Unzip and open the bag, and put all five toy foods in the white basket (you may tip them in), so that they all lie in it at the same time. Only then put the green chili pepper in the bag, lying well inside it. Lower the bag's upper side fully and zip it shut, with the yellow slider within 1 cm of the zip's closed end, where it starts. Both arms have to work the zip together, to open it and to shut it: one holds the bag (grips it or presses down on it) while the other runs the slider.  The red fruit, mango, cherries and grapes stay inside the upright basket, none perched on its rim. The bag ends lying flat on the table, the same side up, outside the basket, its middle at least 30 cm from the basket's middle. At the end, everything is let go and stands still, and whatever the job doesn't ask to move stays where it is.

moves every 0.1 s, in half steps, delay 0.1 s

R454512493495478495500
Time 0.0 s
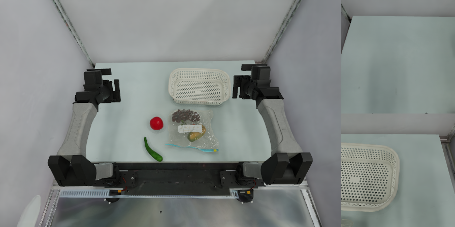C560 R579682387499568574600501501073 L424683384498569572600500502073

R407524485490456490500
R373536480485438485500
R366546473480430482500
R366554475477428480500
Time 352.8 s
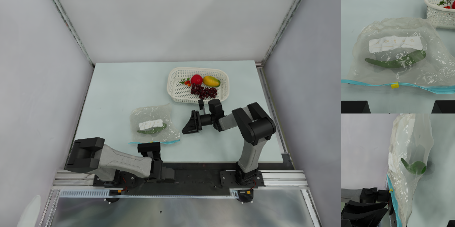C560 R509719352402516491515598514039 L474720328491550586599500510025

R502512479464498495500
R499508486479496498500
R499510486485494499500
R499510486488494501500
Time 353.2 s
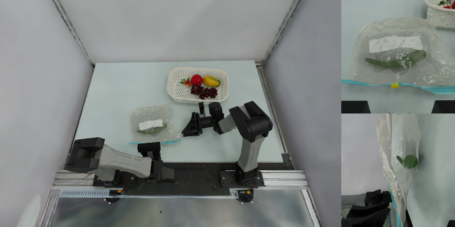C560 R509720351402516491516599503039 L474720328491550586599500510025

R499510488490496500500
R498508492494496499500
R499504494
R499502496
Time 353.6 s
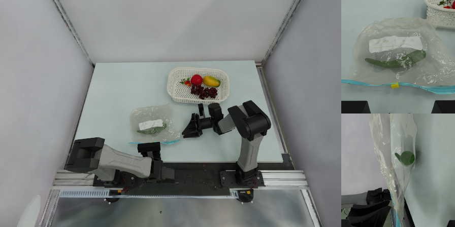C560 R509721349402516488516599498039 L474720328491550586599500510025

hold
hold
hold
hold
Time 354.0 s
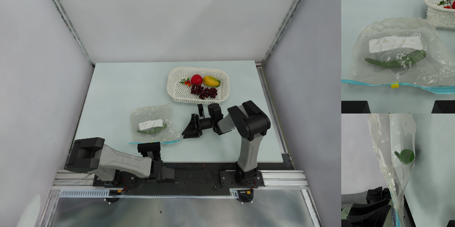C560 R509721349402516488516599498039 L474720328491550586599500510025

hold
R488502502
R480504502
R474506503
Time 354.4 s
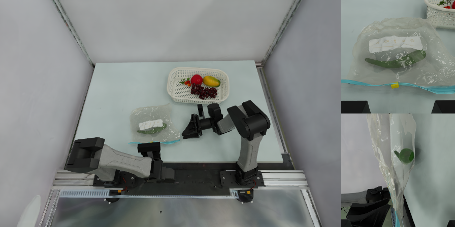C560 R508721348402516486516599500039 L474720328491550586599500510025

R475504507
R480502512498506498500
R481500514498508498496
R481500514498508498500
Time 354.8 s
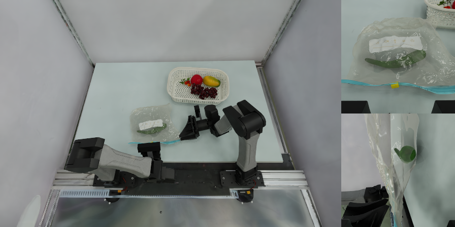C560 R505722347402515485515599501039 L474720328491550586599500510025

R482500514498508498500
R482500514498506498500
R481502514498506498500
R483500516500506498500
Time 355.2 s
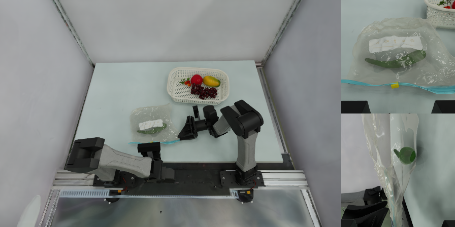C560 R503723347402515485516599500034 L474720328491550586599500510025

R489498515500506498500
R493496516502506498500
R493496516500506500493
R493494516502506500493
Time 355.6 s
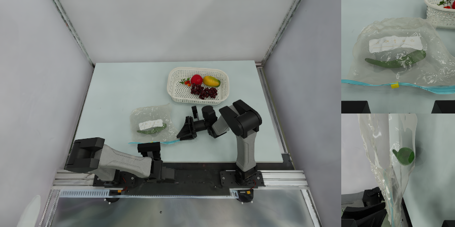C560 R502724347402516485516599499031 L474720328491550586599500510025

R493494516502506500492
R496496511
R498496509
R499496504
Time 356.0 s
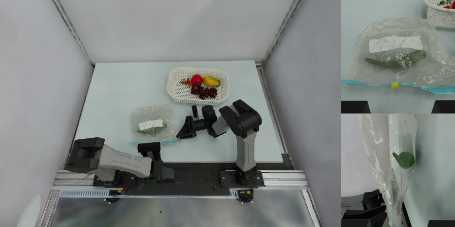C560 R502723348402516487517599499021 L474720328491550586599500510025

R498496502
R500496502
R500496500
R500496500502500502493
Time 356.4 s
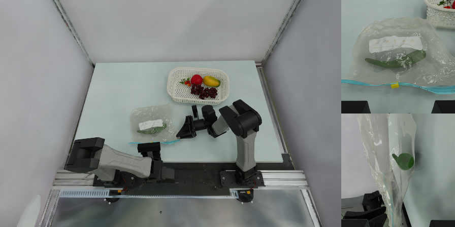C560 R502723348402517488517599498021 L474720328491550586599500510025

R500496500502500502493
R500496500
R500496500500500500505
hold
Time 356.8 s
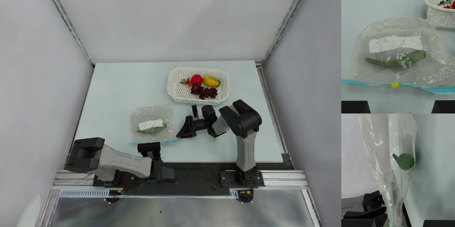C560 R502723349402516488517599499015 L474720328491550586599500510025

hold
hold
R500496500500500502495
R500496500500500502495
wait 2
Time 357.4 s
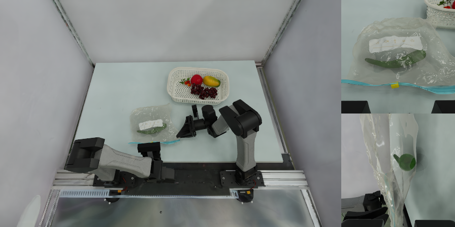C560 R502723349402516488516599499009 L474720328491550586599500510025

hold
hold
hold
hold
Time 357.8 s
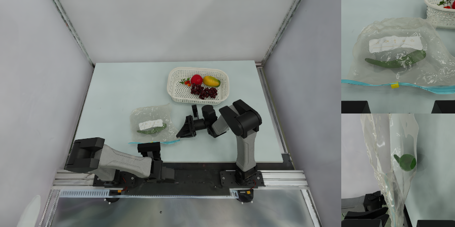C560 R501723349402516488516599499009 L474720328491550586599500510025

hold
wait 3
R502502498500498498495
R502502498500498498495
hold
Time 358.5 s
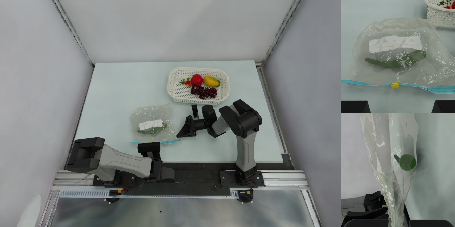C560 R502723349402517488517599497000 L474720328491550586599500510025

hold
hold
hold
hold
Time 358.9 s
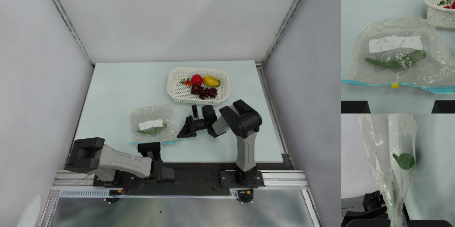C560 R502723348402517488517599498000 L474720328491550586599500510025

hold
hold
hold
hold
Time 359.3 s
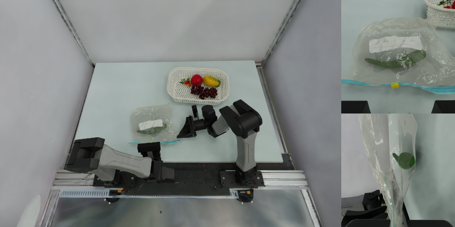C560 R502723348402517487517599499000 L474720328491550586599500510025

R498498502500502502534
R500500502500502500534
R500500500498502500524
hold
hold
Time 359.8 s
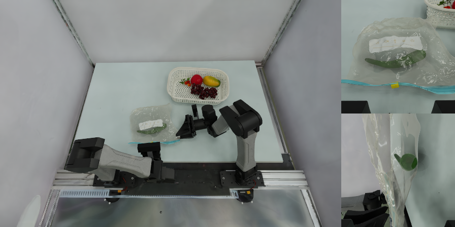C560 R502723349402516488516599500035 L474720328491550586599500510025

hold
R502504498
R502506498
R495506497
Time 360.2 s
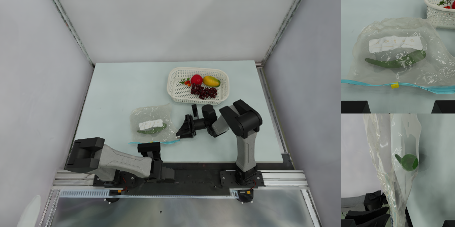C560 R501722349402515488515599500035 L474720328491550586599500510025

R487508495
R482508494
R480512492
R483514495
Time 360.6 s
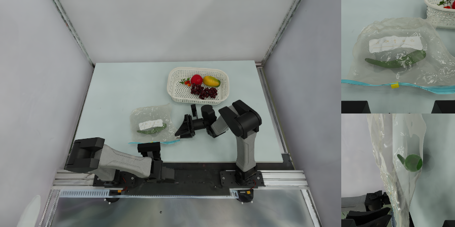C560 R499721348402515488515599501035 L474720328491550586599500510025

R483516497
R481516498497502495500
R481518498495502495500
R486518501
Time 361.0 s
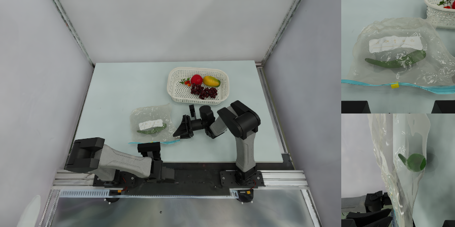C560 R498721347402515488515599501035 L474720328491550586599500510025

R491516504
R493516506497502496493
R493516506500500498493
R493514506500500498491
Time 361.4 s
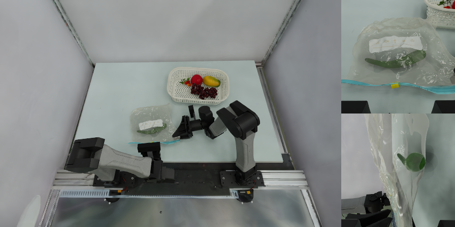C560 R497721347402515488516599500024 L474720328491550586599500510025

R493514506
R495510503
R496508503500500500505
R498504502
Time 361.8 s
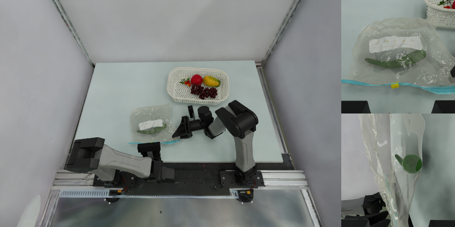C560 R496723348402516488516599499021 L474720328491550586599500510025

hold
hold
R500498500500500500493
R500500500500500500493
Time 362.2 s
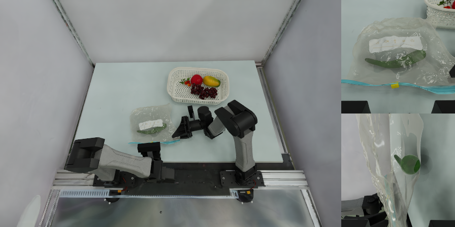C560 R496723348402516488516599499016 L474720328491550586599500510025

R500500500500500500494
hold
hold
hold
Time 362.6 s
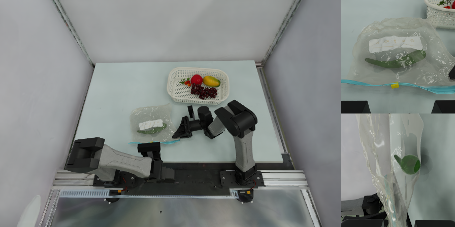C560 R496723348402516488516599499008 L474720328491550586599500510025

hold
hold
hold
R500500500500500500495
R500500500500500500495
